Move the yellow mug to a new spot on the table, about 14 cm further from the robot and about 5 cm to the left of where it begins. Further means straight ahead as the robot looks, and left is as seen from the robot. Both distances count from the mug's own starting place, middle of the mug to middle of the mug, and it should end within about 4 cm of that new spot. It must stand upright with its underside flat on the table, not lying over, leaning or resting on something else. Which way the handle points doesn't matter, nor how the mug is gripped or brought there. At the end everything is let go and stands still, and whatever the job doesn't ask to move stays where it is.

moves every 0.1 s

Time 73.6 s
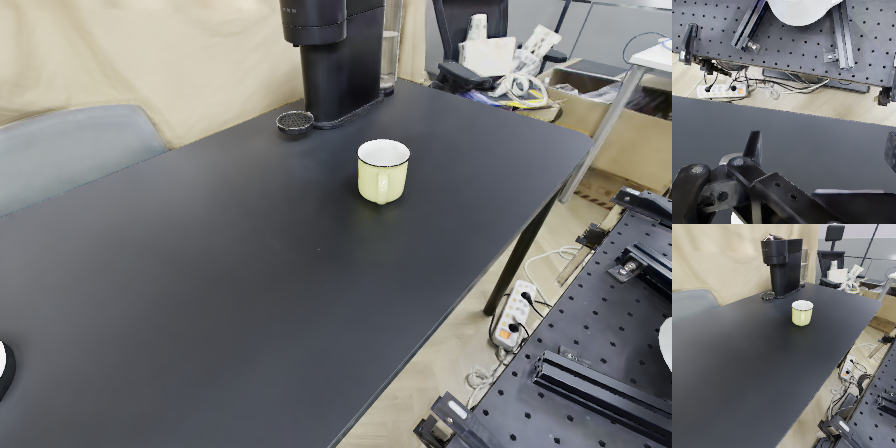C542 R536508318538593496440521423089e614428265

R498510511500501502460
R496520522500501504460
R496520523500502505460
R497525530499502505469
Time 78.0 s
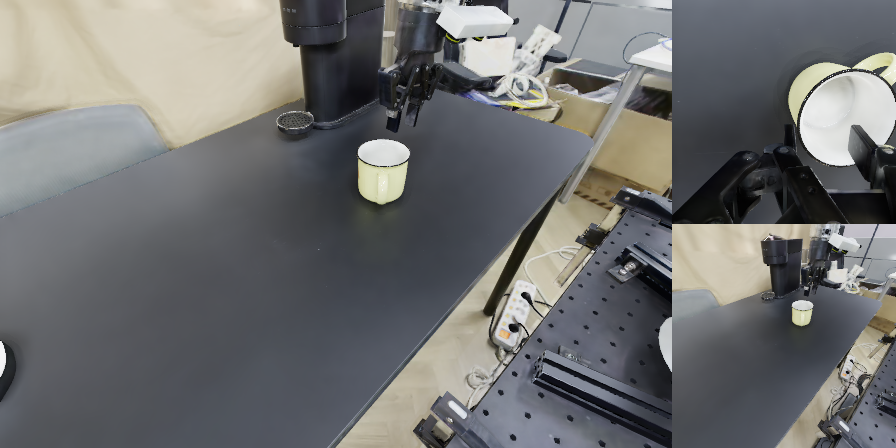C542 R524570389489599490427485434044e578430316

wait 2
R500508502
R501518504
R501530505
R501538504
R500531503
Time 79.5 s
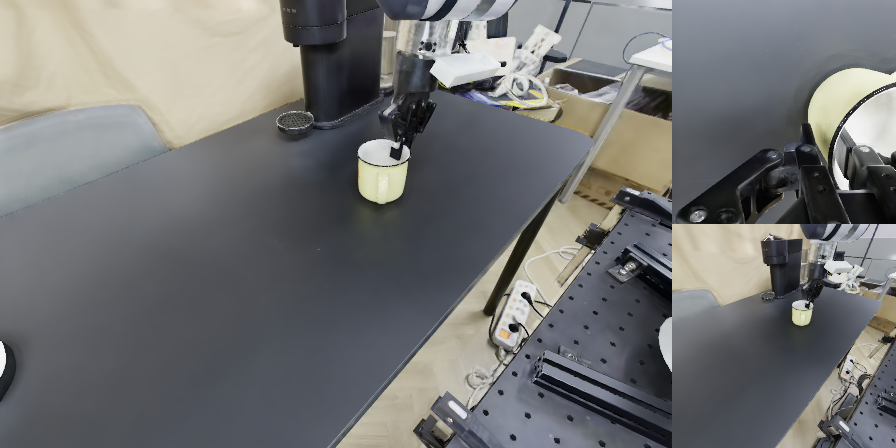C542 R525585391489599490426486434020e572436326

R497499499499500500480
R498500499499500500490
R499500499500500500491
R499500499500500500491
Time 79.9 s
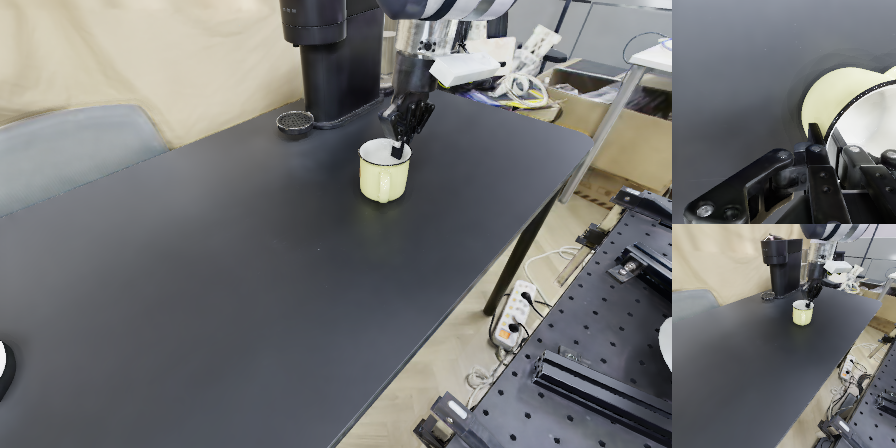C542 R525585391489599490426485434009e572437326

R499500499500500500491
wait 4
R500494499
R500488499
R500479499
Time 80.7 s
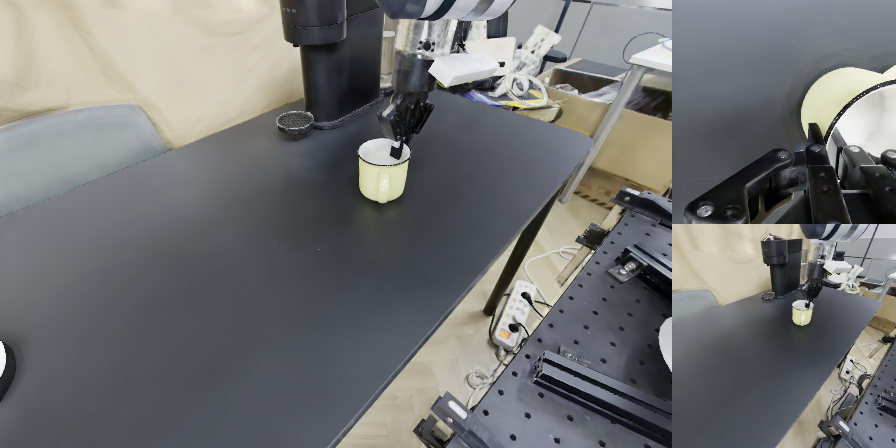C542 R524585391489599490427485434009e572436326

R501470499
R501471499
R502474497
R504480497
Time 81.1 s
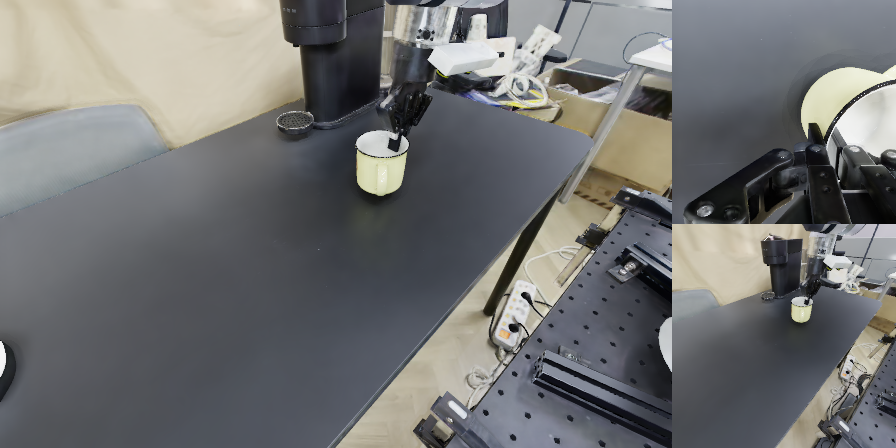C542 R523581391488599491428485433009e573435324

R505485496
R506487496
R506487496
R505488497
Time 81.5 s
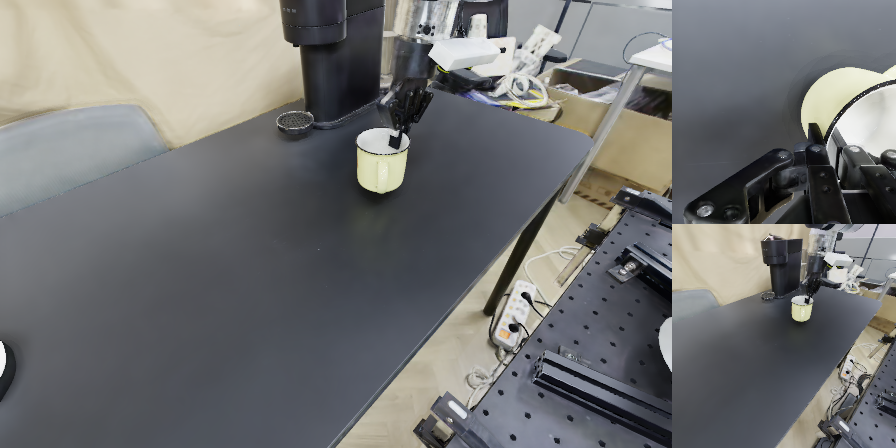C542 R523579391489599490427485433009e574434323

R504490497
R503495497
R502499496
R501502497
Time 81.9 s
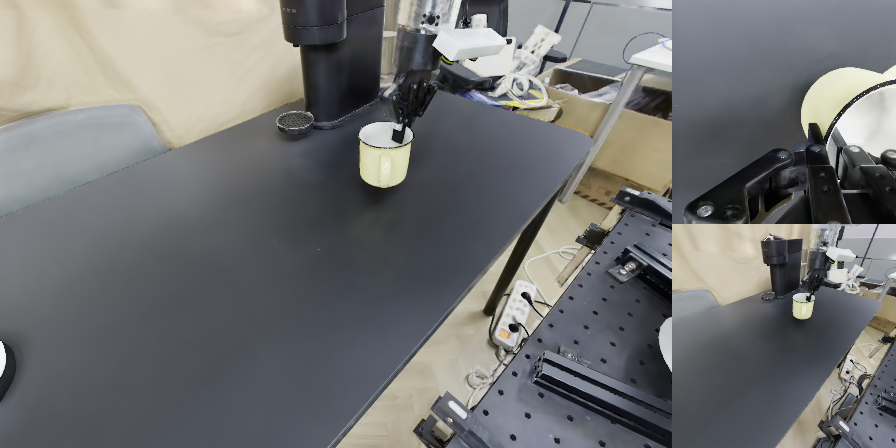C542 R524577391489599490426485434009e575433321

R500503498
R499502500
R498501502
R498501503
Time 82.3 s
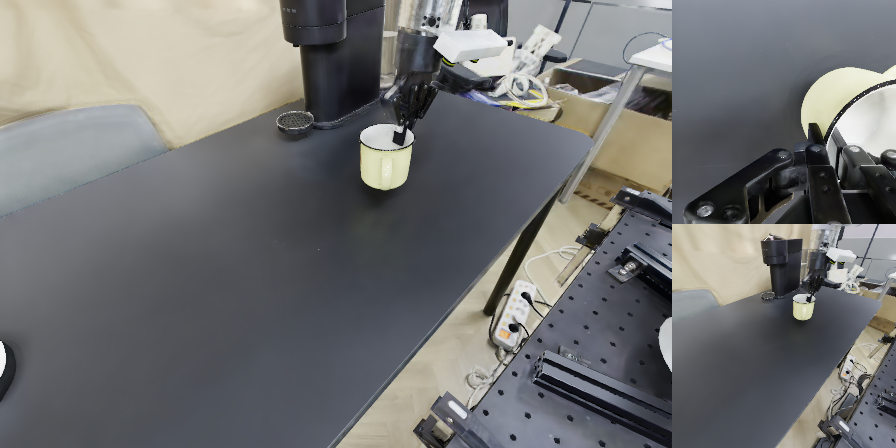C542 R525577390489599490426485434009e575433321

R498501503
R499501503
R499501503
R498501503
R498501503
R485499510
R472498516
R471498516
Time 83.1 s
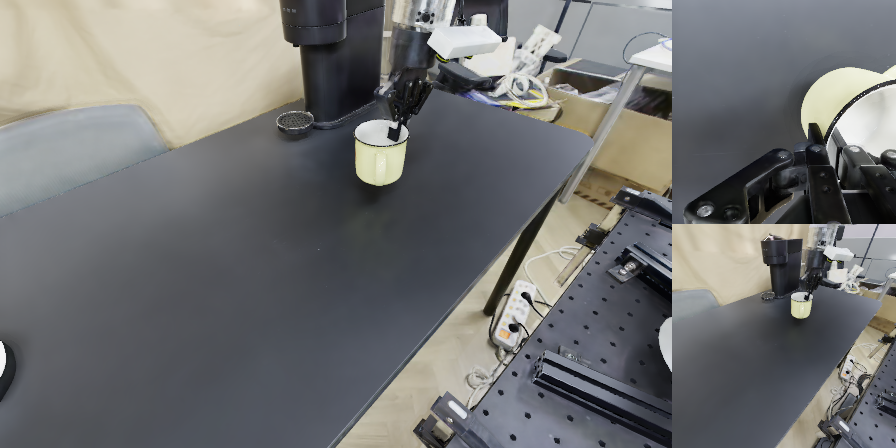C542 R521575392488599492426486434009e574433321

R465502519
R463505520
R459506523497500499491
R468507518497500499491
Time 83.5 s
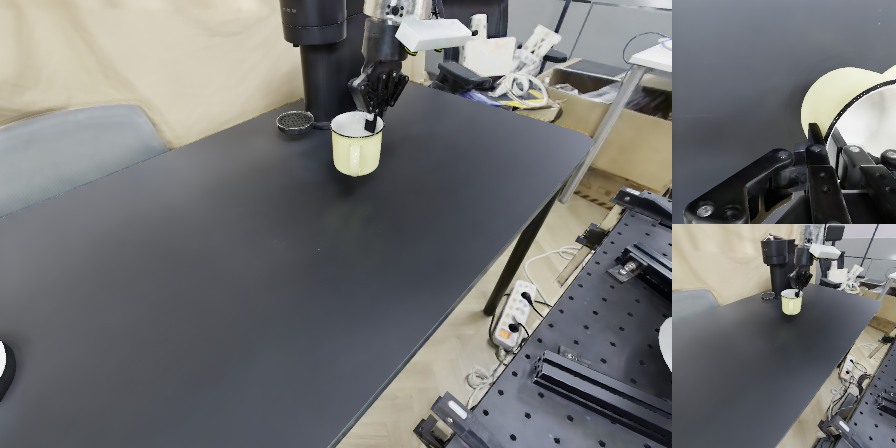C542 R512574397488599493426486434009e571436324

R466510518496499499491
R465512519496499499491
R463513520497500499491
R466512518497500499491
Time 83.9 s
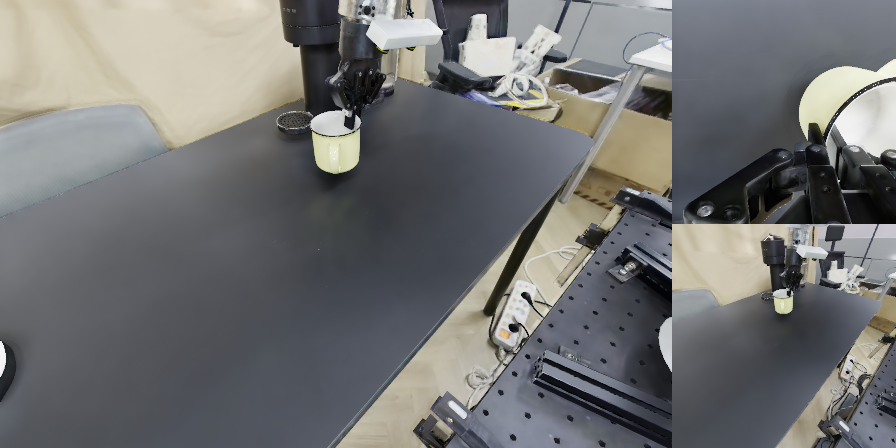C542 R501575403488599493426486434007e566441329

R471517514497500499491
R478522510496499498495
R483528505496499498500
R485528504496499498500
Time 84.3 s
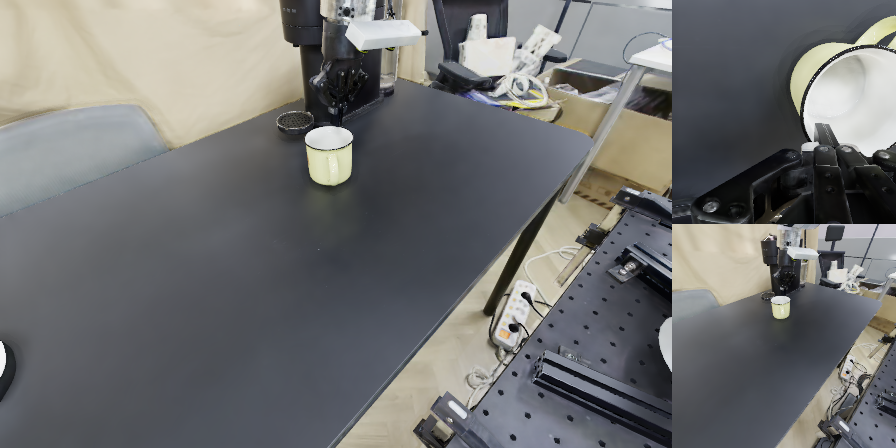C542 R495576407488599493427486434000e562445332

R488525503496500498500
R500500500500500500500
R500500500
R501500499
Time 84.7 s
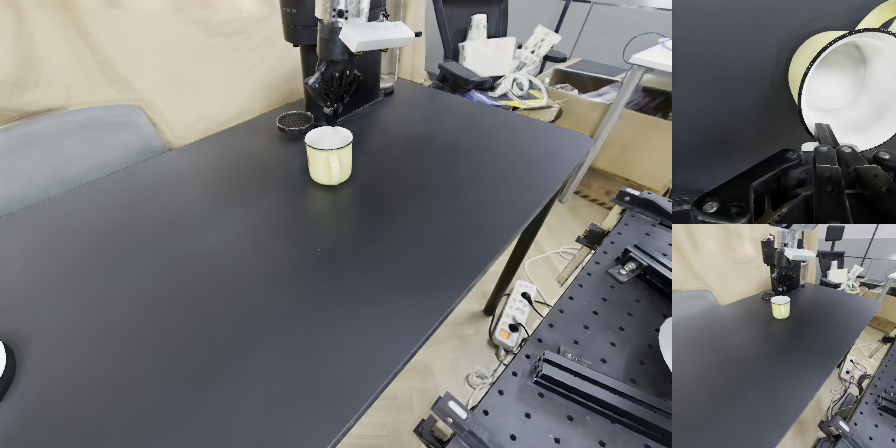C542 R493576409487599493427486434000e561447333

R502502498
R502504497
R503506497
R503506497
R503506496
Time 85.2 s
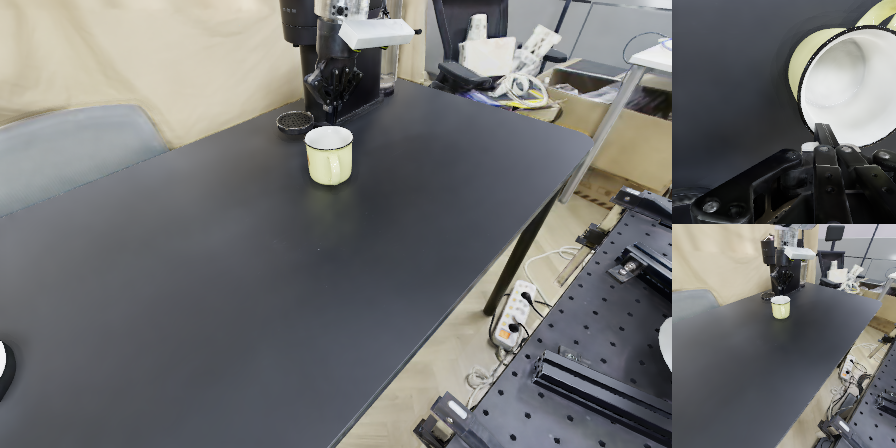C542 R493576409487599494427487433000e561446333

R507501494498500499540
R511497492497500499540
R516495490497500499540
R521493487496500499531
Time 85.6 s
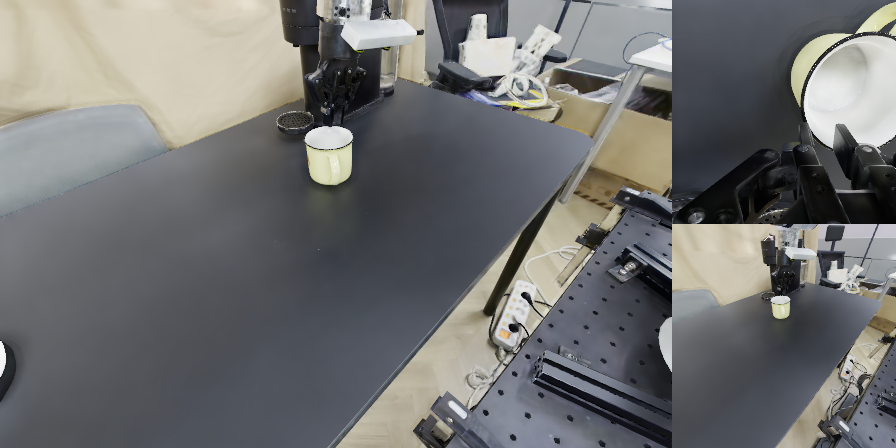C542 R495576408488599493426487434028e562446333

R522497486496499499521
R521502486496499499512
R515511488496498499500
R510519490497498500500
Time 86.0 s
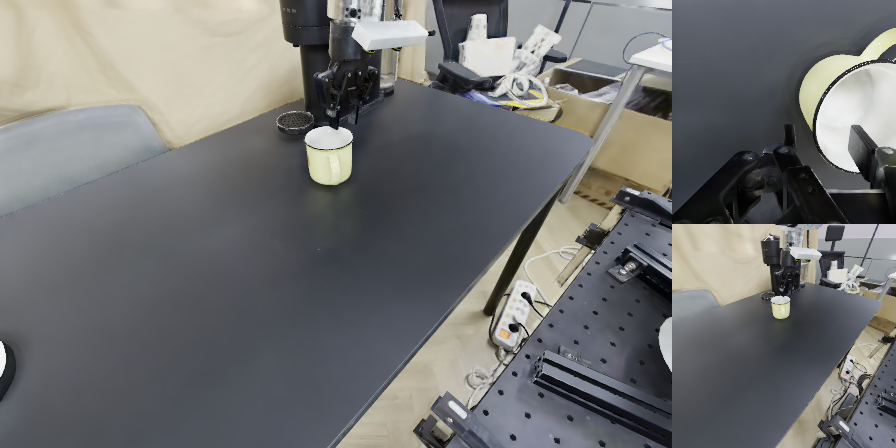C542 R499577406489599491425486435044e563445332

R506523492498497500500
R502527495498497501500
R500522499499497501500
R499519501500498502500
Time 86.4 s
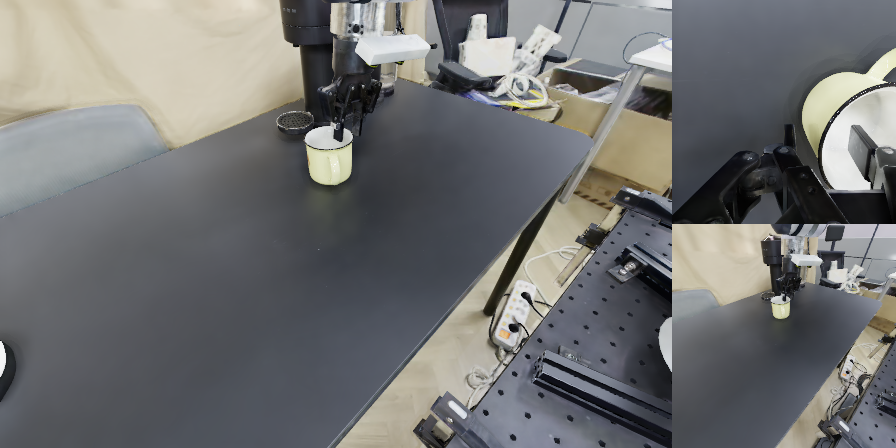C542 R501582404491599489425486436044e562446333

R498516502500498502500
R498511503500498502460
R498508502500497502460
R497506503500497502460
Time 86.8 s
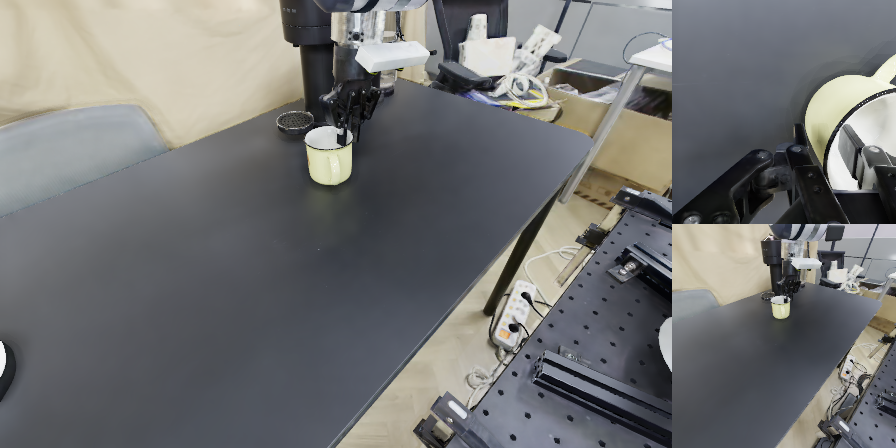C542 R501584404491599489425486436025e562447334

R497505503500497503470
R497505503500498502480
R498506503500498502489
R499506503499498502491
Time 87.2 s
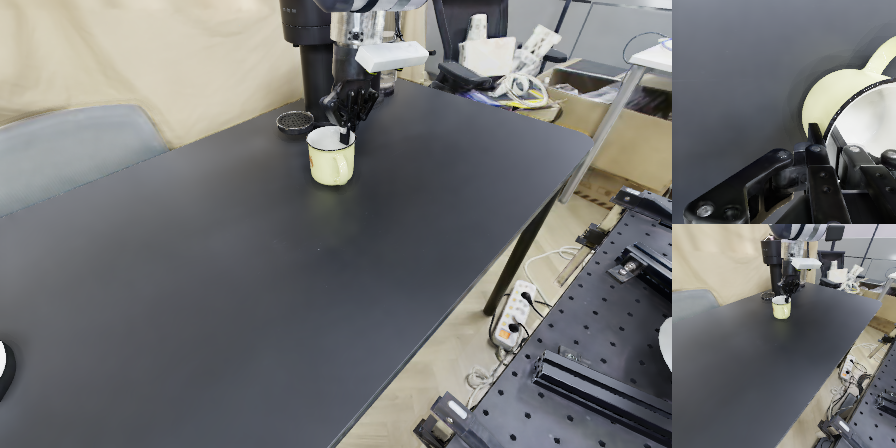C542 R501584404490599490426486435009e562447334

R499506502500499502491
R499506502500499501491
R499505502
R499505502
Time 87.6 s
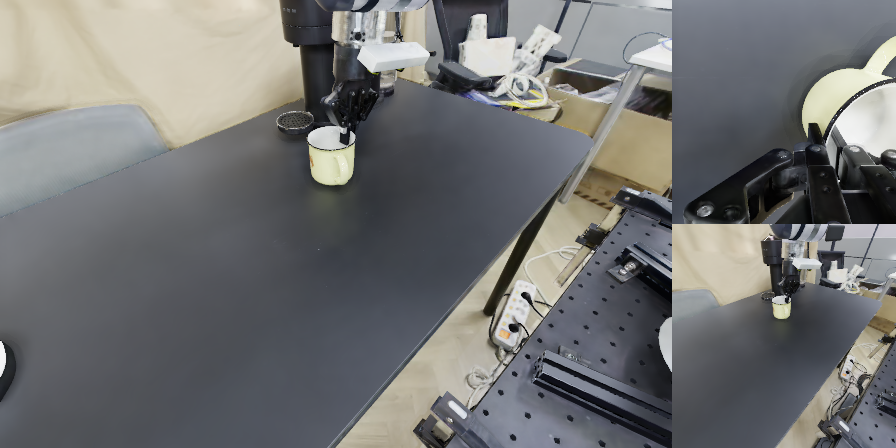C542 R501584404489599489427485434009e562447335

R499505502
R499505501
R499501501
R499496501
R499490501
R499483501
R499483501
R500484501
R500484500
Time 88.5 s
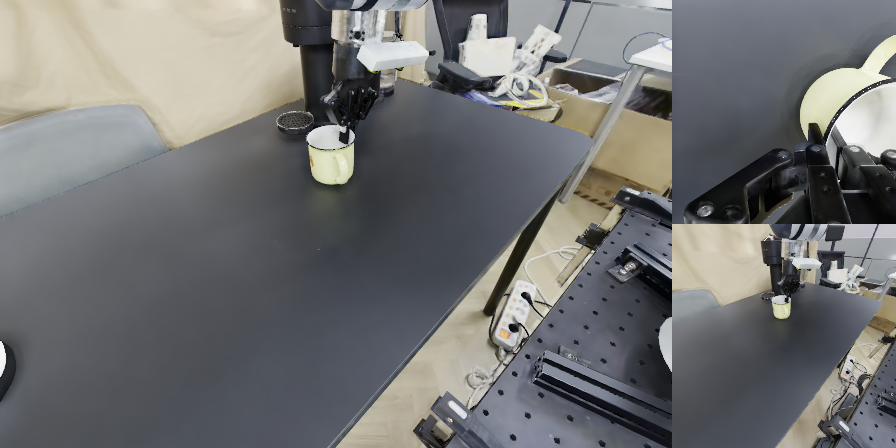C542 R500584405489599489427485434009e562447335

R500485499
R500485499
R500485499
R500485499
R501487497
R503489496
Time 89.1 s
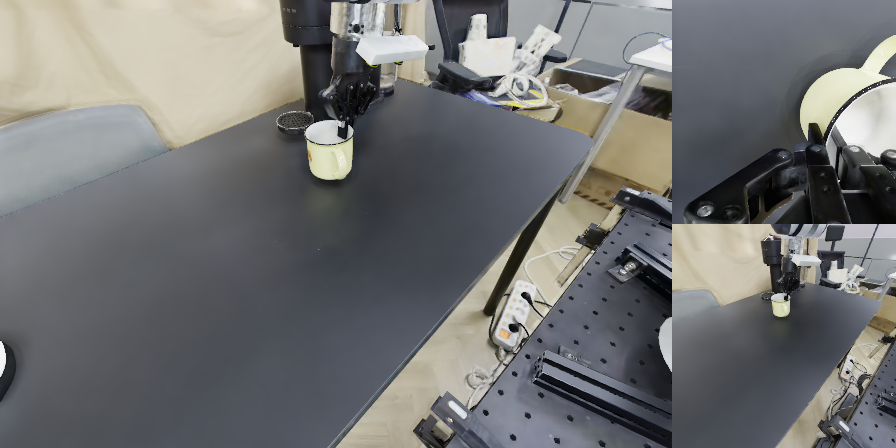C542 R499581405489599490427485433009e563446334

R503494496
R503498497
R503502497
R503503497
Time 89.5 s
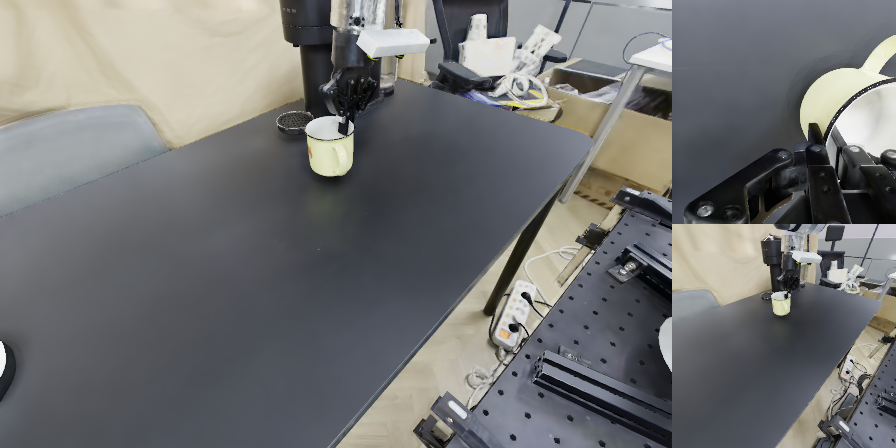C542 R500580405489599489427484433009e563446333

R502503498
R501502499
hold
hold
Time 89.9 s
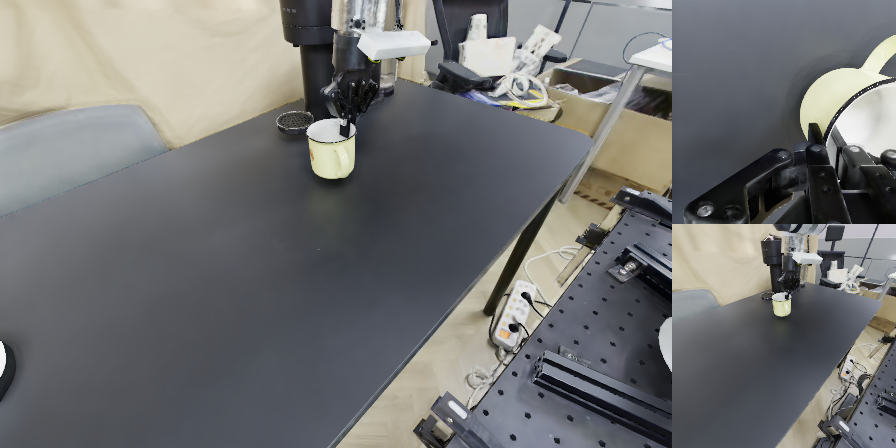C542 R501580404490599489427485433009e563446333

hold
hold
hold
hold
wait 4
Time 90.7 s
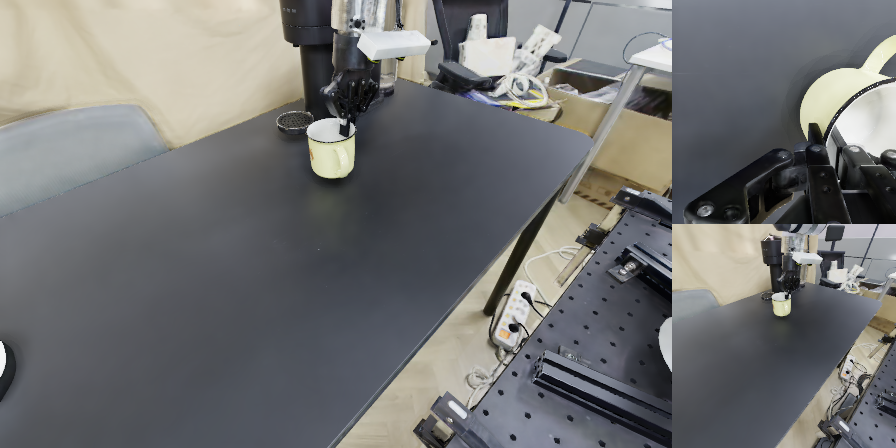C542 R500580405490599489427485434009e563446333

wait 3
R493499501
R487497503
R481500506
R478502508
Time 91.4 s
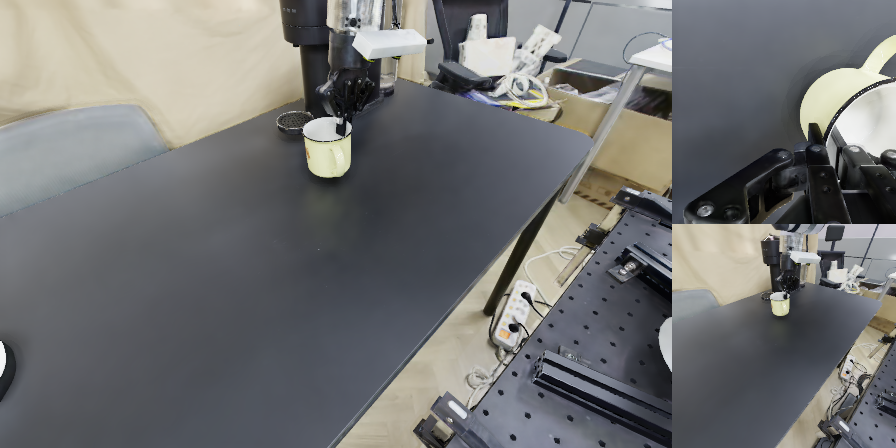C542 R498579405489599490427486434009e562446333

R478506510
R483509509
R487514509
R490516508
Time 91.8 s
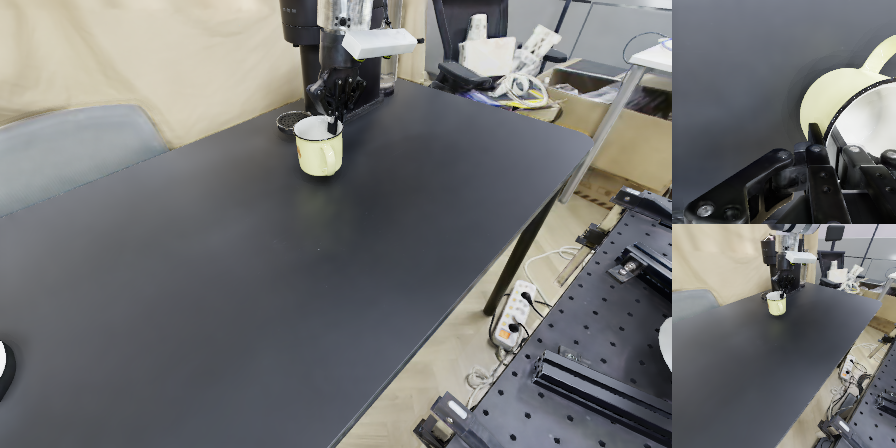C542 R494579405489599491427486434009e561447333

R492517507
R492517507
R492517507
R492516507
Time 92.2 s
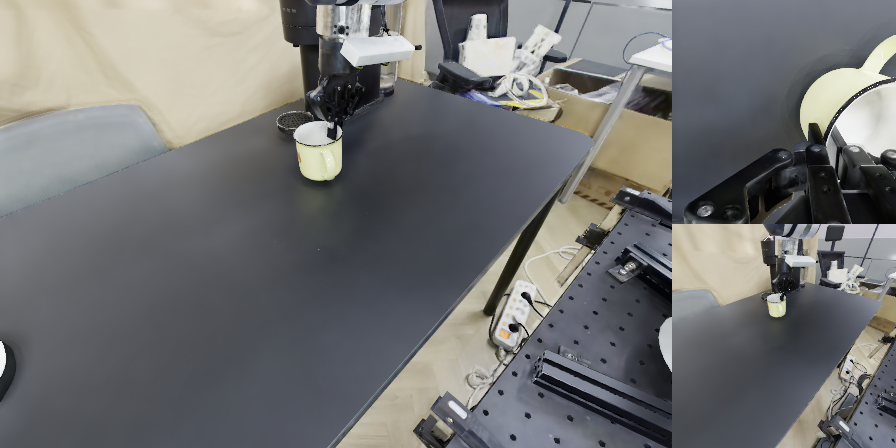C542 R494582406490599490427486434009e560449335

R492513507
R492511507
R492509506
R492508506
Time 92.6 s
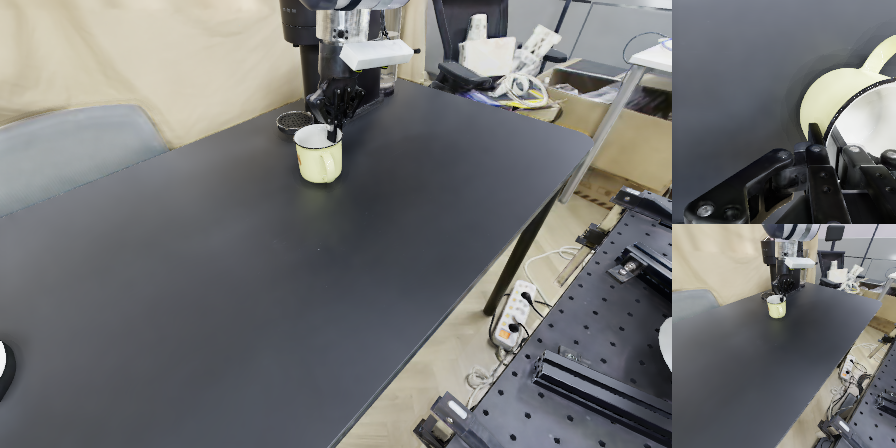C542 R494584406490599490427486434009e559450335

R492507506
R492507506
R493507505
R495506503
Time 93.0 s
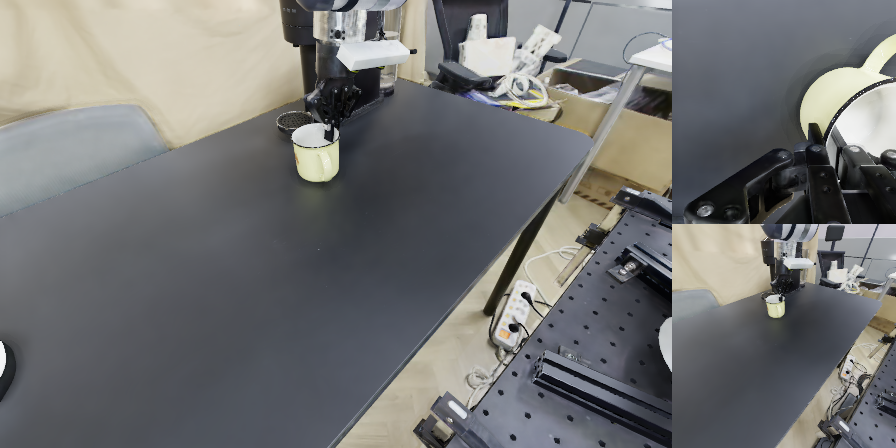C542 R492584407489599491427486434009e559451336

R498506501
R500506499
R502505497
R503505497
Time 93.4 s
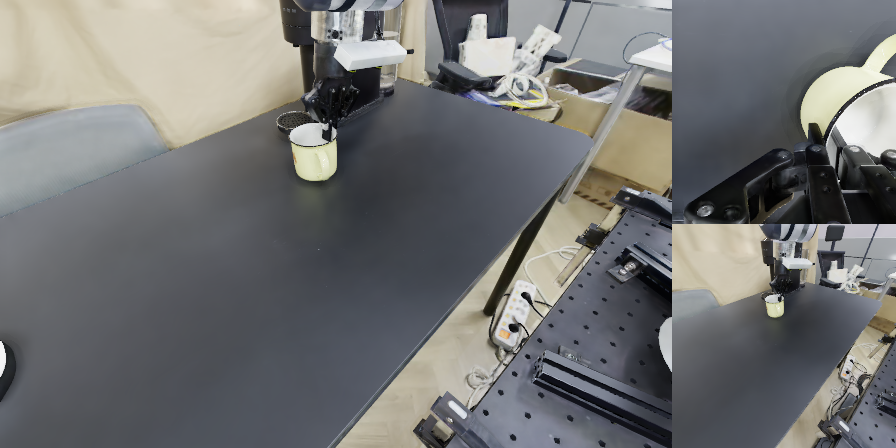C542 R492584408489599490427486433009e558452337

R503505497
R503505496
R503505496
R502505496
R502505496
R502505496
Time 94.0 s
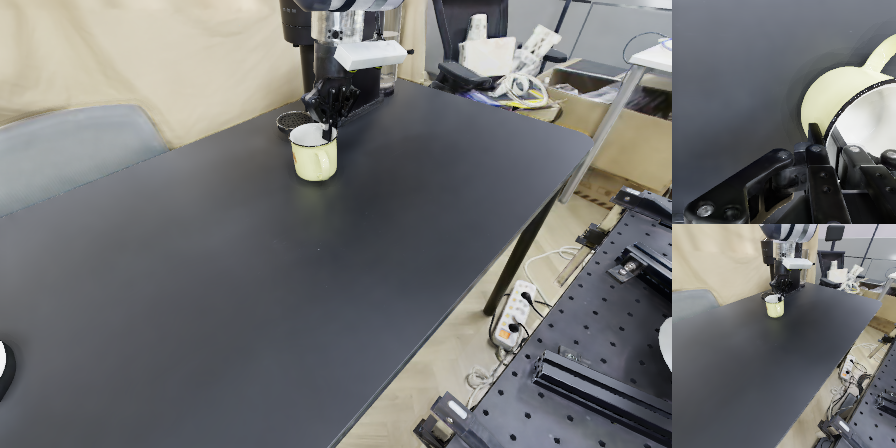C542 R492584408489599490427485434009e558452337

R502505496499500500535
R502505496499500500535
R502504496499500500533
R501499499500500500524
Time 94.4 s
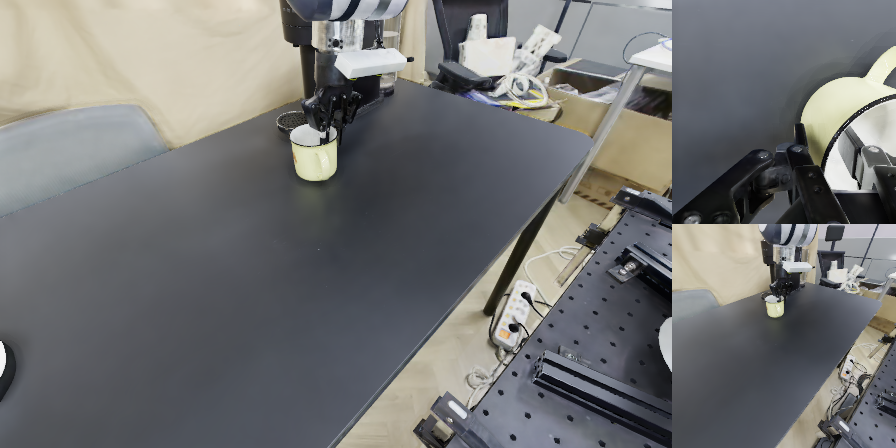C542 R492588406490599488427485434034e558453338

R500492503501500501514
R500490504501500501505
R500491503
R501492500
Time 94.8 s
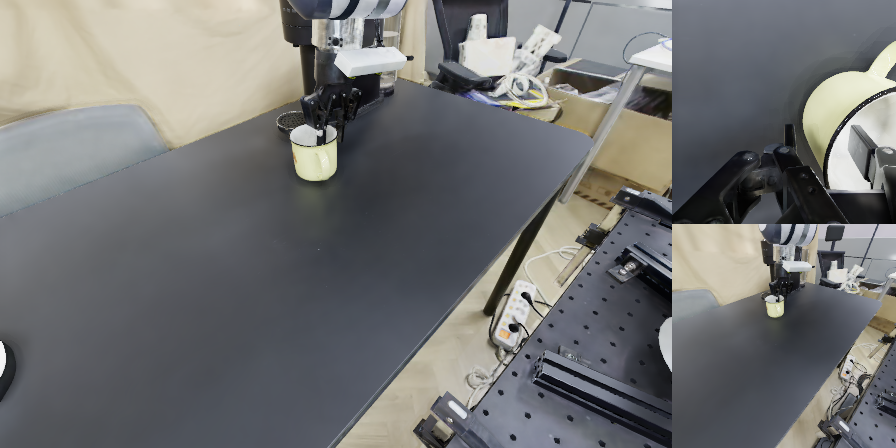C542 R492587408490599489426485434044e558453338

R501494498
R502496497
R502498496
R503500496
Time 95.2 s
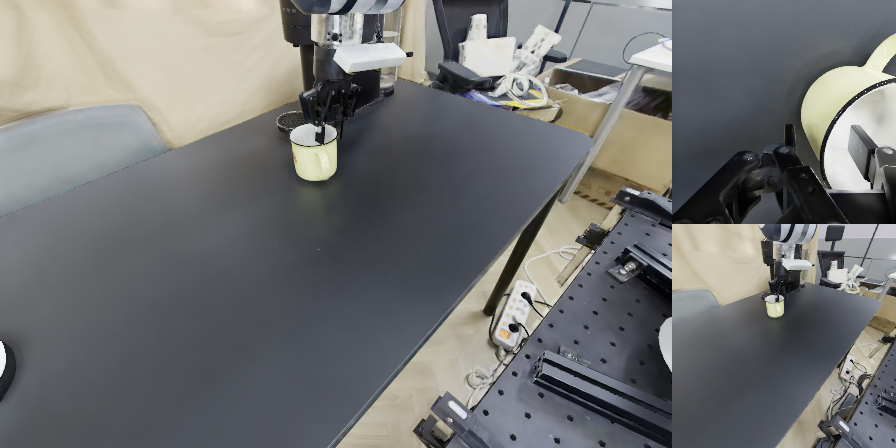C542 R491585408489599490426485434044e558452337

R504501496
R505481499
R507460502
R508438505500500500540
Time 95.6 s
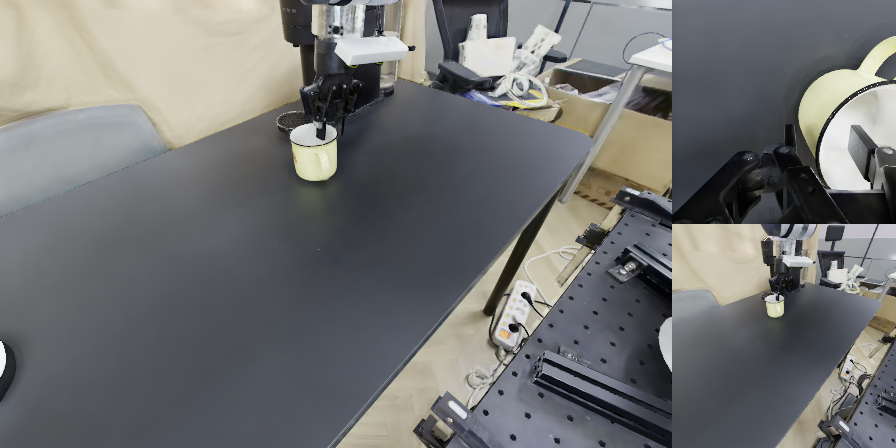C542 R492581408489599489427484434046e560450336

R511424507500500500540
R510442506501500500540
R508466504501500499532
R505490502501500499522
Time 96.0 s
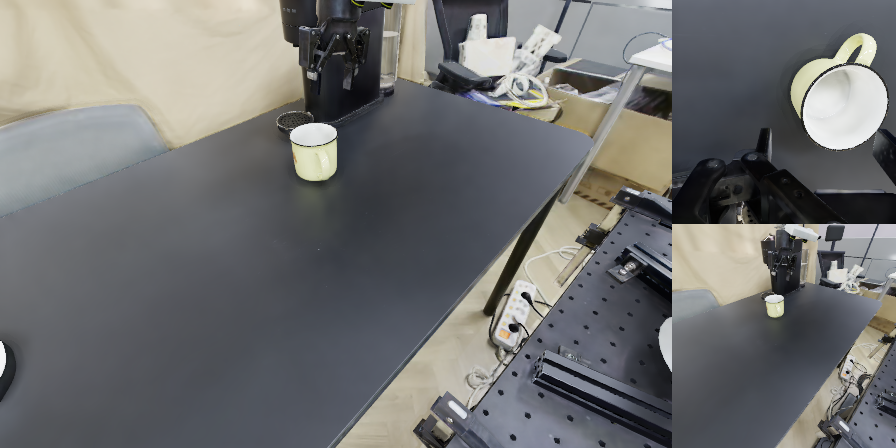C542 R494562409488599489427483434081e565443331

R503504501500500498512
R502508502
R501507503
R500505505
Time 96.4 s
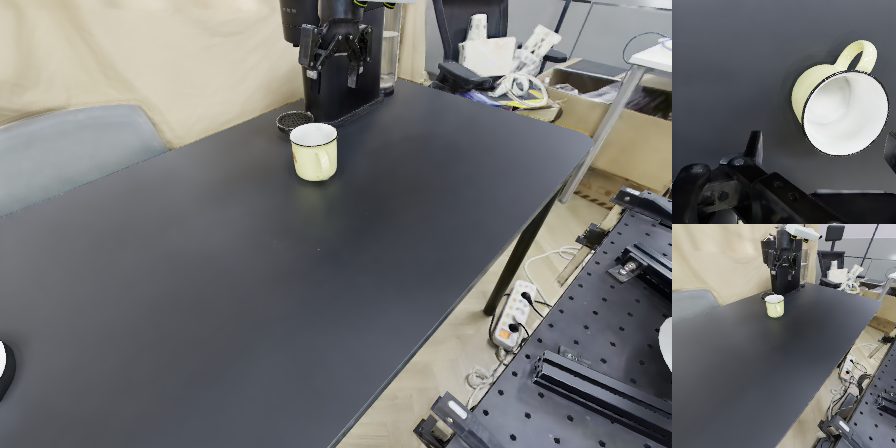C542 R495563408489599488427484434088e566442330

R499504505
R498503504
R496501504
R495500504
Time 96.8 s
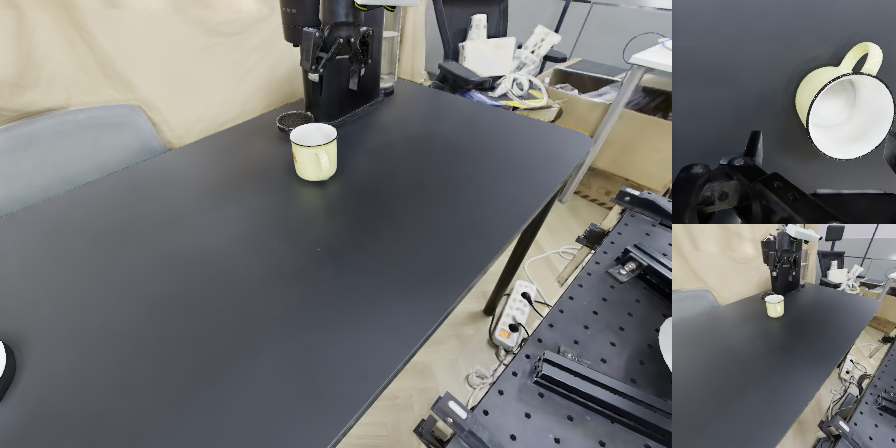C542 R495564409490599488427484434088e565443331

R496499504
R497499503
hold
hold
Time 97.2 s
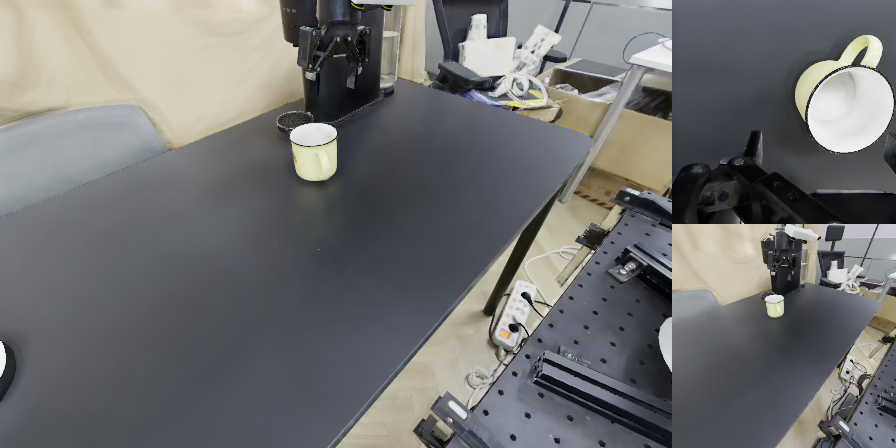C542 R494564410489599489427485434088e565443331

hold
hold
hold
hold
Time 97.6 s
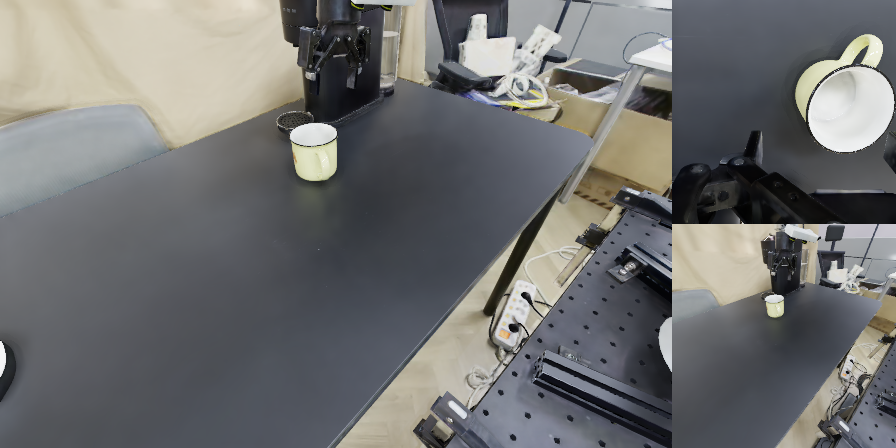C542 R494564410489599489427485434088e564443331

hold
hold
hold
hold
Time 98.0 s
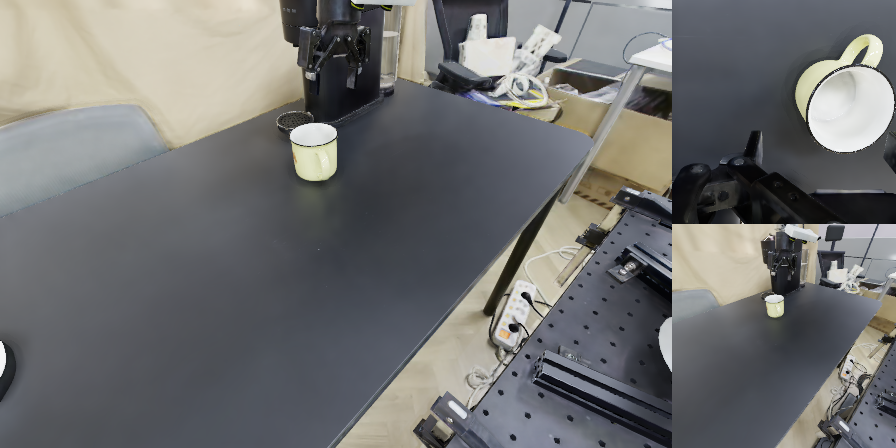C542 R494564410489599489427485434088e564443331

hold
hold
hold
hold
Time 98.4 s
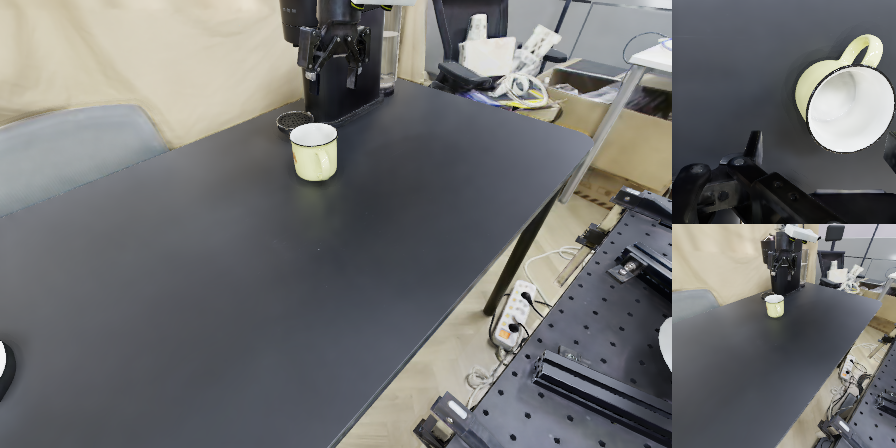C542 R494564410489599489427485434088e564443331

done
